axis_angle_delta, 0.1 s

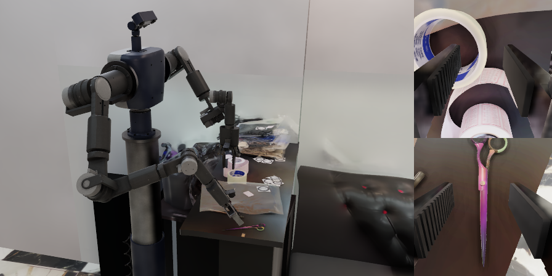R 573 -307 46, 49 29 -82, 51 -86 0, 48. L 416 77 85, 0 -1 -100, -100 0 0, 38. Camera 944 -1676 892, -32 88 -34, 94 34 0

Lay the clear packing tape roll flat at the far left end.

right position: 0.0 0.0 0.0; rotation: 0.38 -0.66 -0.65 0.1; gripper: 5.1
left position: -0.1 0.2 -0.9; rotation: 0.36 -0.69 -0.63 0.3; gripper: 4.0
